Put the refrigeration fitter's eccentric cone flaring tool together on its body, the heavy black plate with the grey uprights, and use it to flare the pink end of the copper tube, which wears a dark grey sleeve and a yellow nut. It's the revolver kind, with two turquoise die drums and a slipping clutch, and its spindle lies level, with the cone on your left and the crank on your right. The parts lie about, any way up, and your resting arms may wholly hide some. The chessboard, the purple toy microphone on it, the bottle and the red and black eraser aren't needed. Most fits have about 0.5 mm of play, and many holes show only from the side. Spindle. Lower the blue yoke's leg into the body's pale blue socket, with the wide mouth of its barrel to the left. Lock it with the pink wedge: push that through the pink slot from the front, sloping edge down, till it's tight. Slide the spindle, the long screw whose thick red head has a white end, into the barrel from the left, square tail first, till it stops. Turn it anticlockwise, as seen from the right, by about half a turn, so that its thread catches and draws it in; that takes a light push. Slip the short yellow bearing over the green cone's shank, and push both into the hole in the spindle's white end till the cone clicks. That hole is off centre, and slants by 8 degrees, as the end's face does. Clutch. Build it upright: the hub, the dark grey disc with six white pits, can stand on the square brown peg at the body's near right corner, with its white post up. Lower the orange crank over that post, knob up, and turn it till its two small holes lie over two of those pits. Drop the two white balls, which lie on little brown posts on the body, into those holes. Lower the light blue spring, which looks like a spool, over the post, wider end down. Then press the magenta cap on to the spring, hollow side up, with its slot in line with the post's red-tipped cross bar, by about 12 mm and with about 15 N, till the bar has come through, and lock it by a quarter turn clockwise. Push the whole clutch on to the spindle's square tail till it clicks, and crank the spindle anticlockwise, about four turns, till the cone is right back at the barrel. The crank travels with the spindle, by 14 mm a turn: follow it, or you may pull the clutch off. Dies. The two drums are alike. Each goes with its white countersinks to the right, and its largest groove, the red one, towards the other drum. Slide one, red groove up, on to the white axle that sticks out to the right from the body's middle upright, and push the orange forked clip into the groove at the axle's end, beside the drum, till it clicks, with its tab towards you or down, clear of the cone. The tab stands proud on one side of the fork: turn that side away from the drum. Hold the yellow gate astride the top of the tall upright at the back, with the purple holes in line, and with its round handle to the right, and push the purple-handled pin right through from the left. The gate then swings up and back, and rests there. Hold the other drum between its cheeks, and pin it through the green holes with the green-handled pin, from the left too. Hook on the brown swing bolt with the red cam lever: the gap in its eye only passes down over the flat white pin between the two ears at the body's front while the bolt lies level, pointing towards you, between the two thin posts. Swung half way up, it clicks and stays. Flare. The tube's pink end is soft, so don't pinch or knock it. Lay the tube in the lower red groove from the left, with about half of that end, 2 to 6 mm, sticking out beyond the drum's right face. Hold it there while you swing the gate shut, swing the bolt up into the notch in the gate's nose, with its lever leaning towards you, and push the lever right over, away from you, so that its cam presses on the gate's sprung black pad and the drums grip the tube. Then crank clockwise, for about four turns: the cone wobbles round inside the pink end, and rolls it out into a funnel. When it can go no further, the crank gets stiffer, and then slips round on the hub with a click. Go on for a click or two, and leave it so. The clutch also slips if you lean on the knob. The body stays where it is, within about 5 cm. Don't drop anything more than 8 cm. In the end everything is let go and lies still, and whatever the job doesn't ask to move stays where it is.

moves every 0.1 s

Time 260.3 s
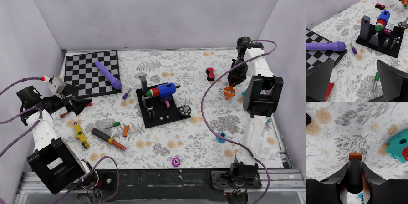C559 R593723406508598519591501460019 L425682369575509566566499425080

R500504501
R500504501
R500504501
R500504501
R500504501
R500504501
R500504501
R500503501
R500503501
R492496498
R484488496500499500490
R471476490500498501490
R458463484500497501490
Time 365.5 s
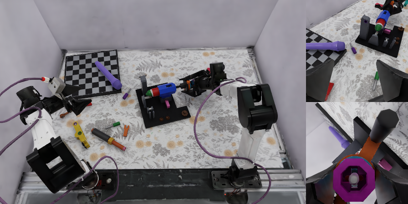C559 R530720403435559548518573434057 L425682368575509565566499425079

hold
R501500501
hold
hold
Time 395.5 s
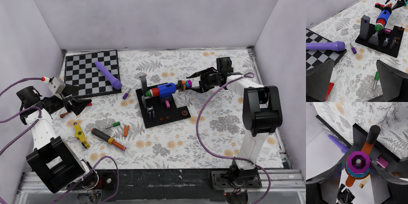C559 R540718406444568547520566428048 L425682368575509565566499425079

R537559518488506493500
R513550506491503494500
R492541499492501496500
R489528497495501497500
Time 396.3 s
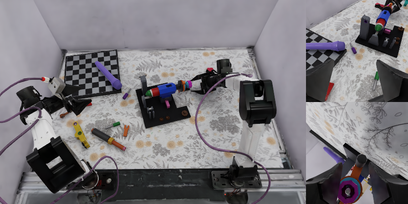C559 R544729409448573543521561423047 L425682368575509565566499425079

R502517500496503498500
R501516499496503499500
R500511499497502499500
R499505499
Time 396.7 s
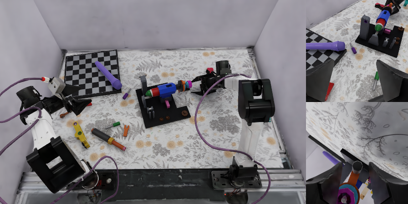C559 R544733409450575542520558421047 L425682368575509565566499425079

R499501498
R499501498
R500501498
R500501498
R500501498
R500501498
R500501498
R500501498
R500501498
R500501498
R495503498
R491504498
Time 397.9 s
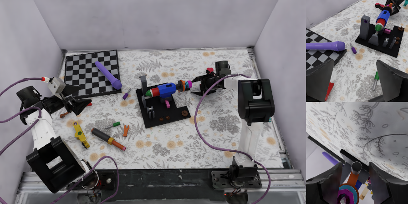C559 R544733409450576542520558421047 L425682368575509565566499425079

R489504499
R490504500
R492504501
R494505502
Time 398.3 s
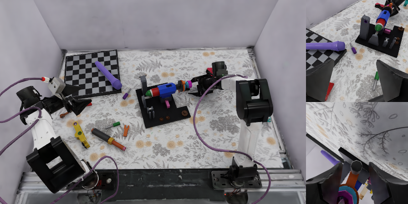C559 R540734408449575542521558421047 L425682368575509565566499425079

R493507501
R493507501
R495506501
R498504502
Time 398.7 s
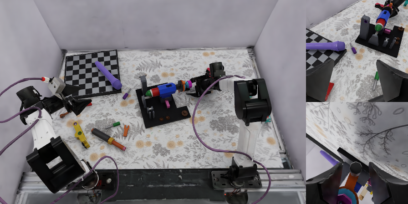C559 R538735408449575542521558421047 L425682368575509565566499425079

R500503502
R501503502
R501503501
R501503501
R501503501
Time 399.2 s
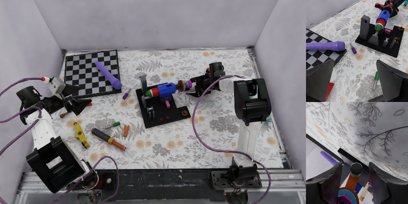C559 R538735408450575542521558421047 L425682368575509565566499425079

R500503501
R500502500
hold
hold
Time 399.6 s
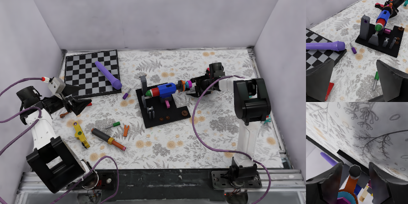C559 R538736408450576542520557421047 L425682368575509565566499425079

hold
R500499500500500500461
R500499500500500500461
R500499500500500500473
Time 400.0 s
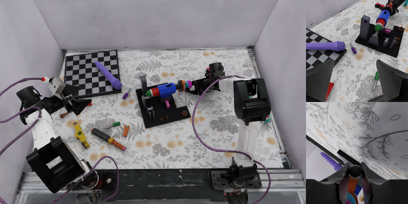C559 R538736408450576542520558421020 L425682368575509565566499425079

R500499500500500500489
R500499500500500500489
R500499500500500500489
R502495508
R503491517
R499480527
R496469536
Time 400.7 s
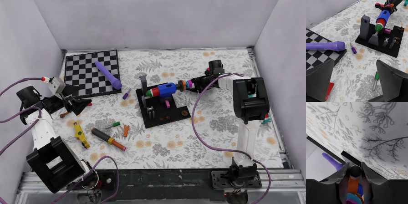C559 R538734413450576542520557421020 L425682368575509565566499425079

R496458531
R497453522
R502452507
R506451498
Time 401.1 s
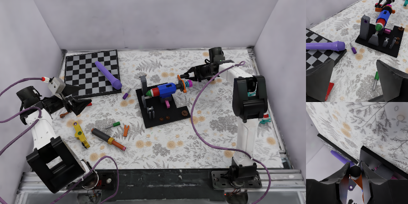C559 R537722420450576542520558421020 L425682368575509565566499425079

R509450487
R512443479
R513441467
R514446455
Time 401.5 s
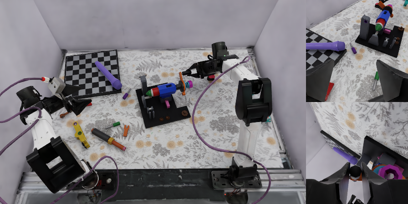C559 R539711416452576543520558421020 L425682368575509565566499425079

R515467446
R515485444499498502490
R514502448499497502490
R513513451499497502490
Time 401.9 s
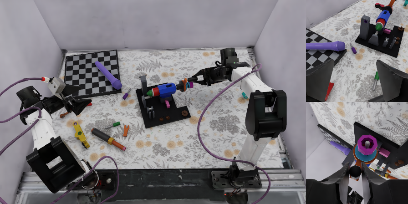C559 R544707400452576544518557420020 L425682368575509565566499425079

R510525461500496502490
R508532469501496501490
R505536484503496501490
R502533496506496502490
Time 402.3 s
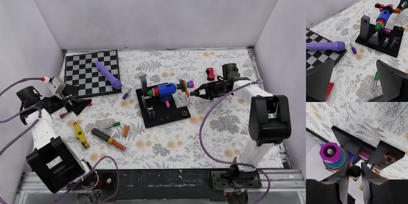C559 R547719390453578540518554418020 L425682368575509565566499425079

R498533508506496502490
R496539515504496502490
R494537526503496502490
R492530534504496501490
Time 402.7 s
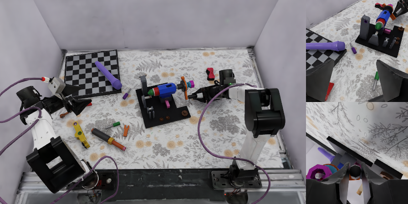C559 R545731395450576541518556419020 L425682368575509565566499425079

R493518542503497500490
R492510547503498499490
R492496548
R492484547
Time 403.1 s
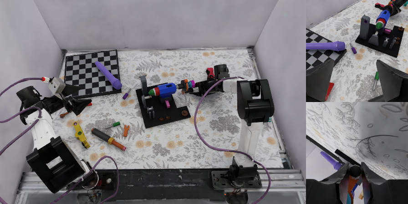C559 R543736406449575542519557420020 L425682368575509565566499425079

R494478537
R496475528
R498483514
R499490506
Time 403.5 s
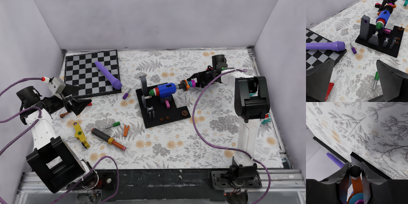C559 R541730417451575544521559422020 L425682368575509565566499425079

R500495501
R500496501
R500495502
R499494502
